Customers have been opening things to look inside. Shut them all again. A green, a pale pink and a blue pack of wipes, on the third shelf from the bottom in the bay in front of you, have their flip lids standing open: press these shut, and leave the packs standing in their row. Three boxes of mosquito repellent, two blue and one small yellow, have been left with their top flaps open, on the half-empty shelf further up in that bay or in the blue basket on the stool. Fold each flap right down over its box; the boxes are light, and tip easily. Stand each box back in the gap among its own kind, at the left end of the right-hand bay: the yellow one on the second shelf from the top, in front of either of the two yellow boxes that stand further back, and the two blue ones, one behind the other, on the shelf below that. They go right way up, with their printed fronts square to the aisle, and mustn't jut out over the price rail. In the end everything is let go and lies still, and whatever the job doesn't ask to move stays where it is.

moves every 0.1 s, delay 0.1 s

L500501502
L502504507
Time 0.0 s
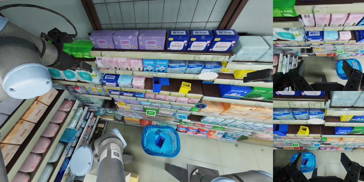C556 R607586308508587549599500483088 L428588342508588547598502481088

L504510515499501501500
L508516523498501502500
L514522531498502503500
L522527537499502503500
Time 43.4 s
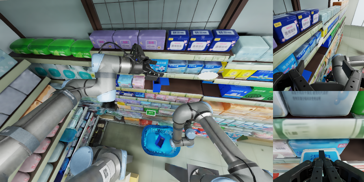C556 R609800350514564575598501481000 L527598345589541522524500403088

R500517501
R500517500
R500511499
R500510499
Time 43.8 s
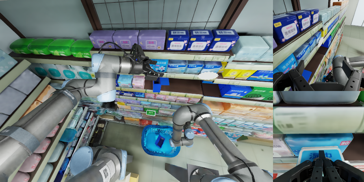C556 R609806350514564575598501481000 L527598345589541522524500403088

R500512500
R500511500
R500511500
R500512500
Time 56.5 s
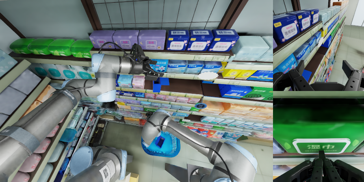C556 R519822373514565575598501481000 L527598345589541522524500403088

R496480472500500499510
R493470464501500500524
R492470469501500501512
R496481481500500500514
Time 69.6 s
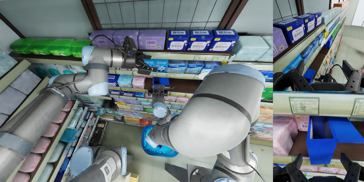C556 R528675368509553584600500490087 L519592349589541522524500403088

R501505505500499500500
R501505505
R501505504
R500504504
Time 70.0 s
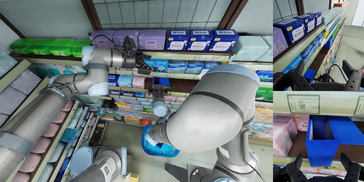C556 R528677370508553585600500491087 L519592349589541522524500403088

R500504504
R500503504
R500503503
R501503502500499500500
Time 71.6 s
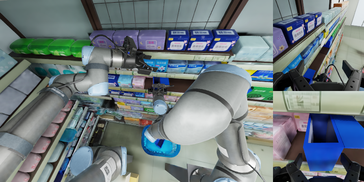C556 R528679374507553584600500492087 L519592349589541522524500403088

hold
hold
hold
R500501500500500500460
R500501500500500500460
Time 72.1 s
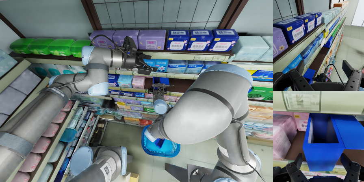C556 R528680374506553584600500493087 L519592349589541522524500403088

R500501500500500500460
R500500500500500500460
R500500500500500500460
R500500500500500500460
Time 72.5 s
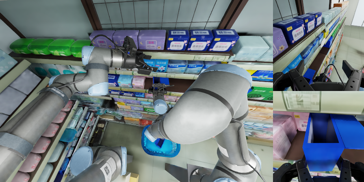C556 R528680374506553584600500493063 L519592349589541522524500403088

R500500500500500500460
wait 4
R500497494
R499495489
R499492485
R499492490
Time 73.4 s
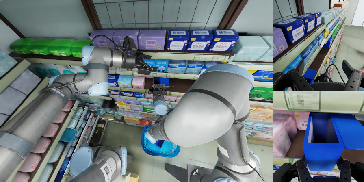C556 R528679372506554584600500493063 L519592349589541522524500403088

R499494489
R499497487
R498498484
R498497484
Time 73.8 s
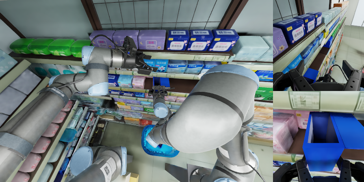C556 R528678367506554584600500493063 L519592349589541522524500403088

R498497484
R499497484
R499498484
R498497484
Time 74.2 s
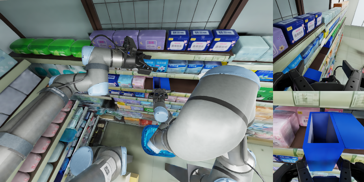C556 R528678361506554584600500493063 L519592349589541522524500403088

R498497483
R498497484
R499498484
R498498484
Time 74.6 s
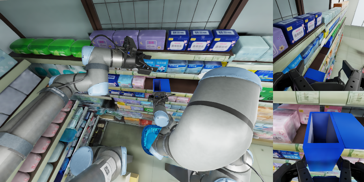C556 R527677355506554584600500493063 L519592349589541522524500403088

R499498483
R499497483
R503495486501496500490
R506492488501492500490
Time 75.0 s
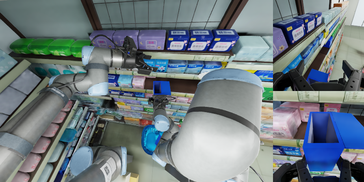C556 R527677349506553584600500493063 L519592349589541522524500403088

R507492491500490500490
R512490490500486500490
R516486490500482500490
R521483488500478500490
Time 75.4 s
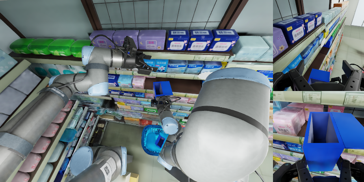C556 R530674345494553584600500507063 L519592349589541522524500403088

R520483487500478500490
R520482487500477501490
R521482487501477501490
R521481487500478501490
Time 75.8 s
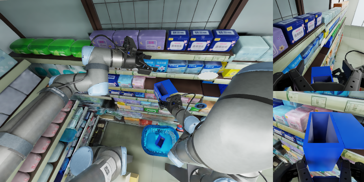C556 R537668341471554579594500535063 L519592349589541522524500403088

R521481487501478500490
R520481487500478500490
R520482487501477500490
R520482487501478500490
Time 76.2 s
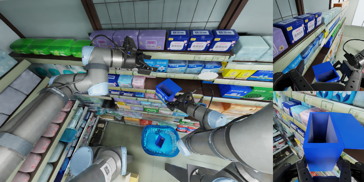C556 R544663336450554568580500559063 L519592349589541522524500403088

R521482487501477500490
R521481487501478500490
R521480486500477501490
R521481486501478500490
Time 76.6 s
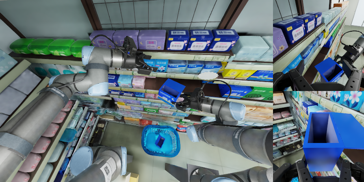C556 R552657331433554551561500580063 L519592349589541522524500403088

R521481487501477500490
R521481487501478500490
R521481487501478501490
R522480486501478501490
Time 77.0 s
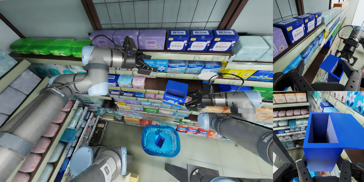C556 R559651326421554530536501593063 L519592349589541522524500403088

R522481486501477500490
R514486491501485500490
R506493496501494500490
hold
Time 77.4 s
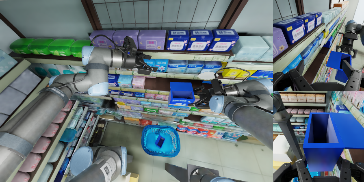C556 R566646322416553511513500599063 L519592349589541522524500403088

hold
hold
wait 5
L505512498500503500500
L517542491500509500500
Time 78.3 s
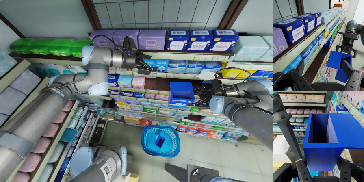C556 R566646322416553512514500599063 L519592349589541522524500403088

L532582477500518501500
L542609459499524500500
L542614445499525500500
L535598441499522498500
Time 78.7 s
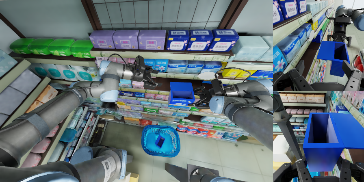C556 R566646322416553512514500599063 L530620340591541502503500400088

L523567454500515499500
L511531476500507499500
L503508493
hold
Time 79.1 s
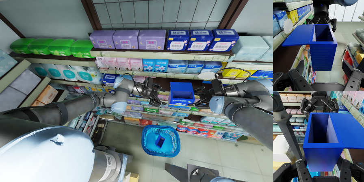C556 R566646322416553512514500599063 L538642326591540487486500401088

hold
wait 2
L504502499
L507503499
L509504499
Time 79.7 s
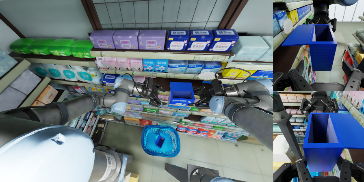C556 R566646322416553512514500599063 L538642326591540487486500401088

L508504499
L508504499
L507503499
L506503499500501499500
